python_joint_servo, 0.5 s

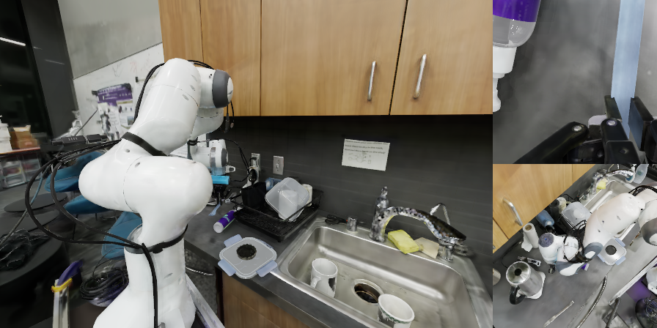R joints 35 36 9 -110 -9 145 11, 450 430 182, -1 -1 -100, -61 79 0, 15. Camera -97 -399 638, 65 72 -24, 74 -67 -1
arm.servo_j([0.602, 0.633, 0.160, -1.912, -0.157, 2.526, 0.199])
arm.gripper.move(0.015)

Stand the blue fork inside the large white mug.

arm.servo_j([0.379, 0.370, 0.288, -2.165, 0.011, 2.561, -0.105])
arm.gripper.move(0.000)
